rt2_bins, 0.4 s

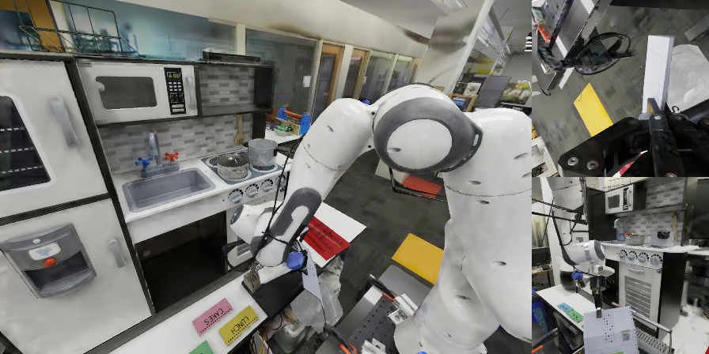R 355 73 259, -42 -55 -72, 49 54 -69, 2. Camera 79 524 907, 66 -58 -48, -63 -77 6

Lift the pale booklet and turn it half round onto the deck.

0 135 119 144 140 113 71 254
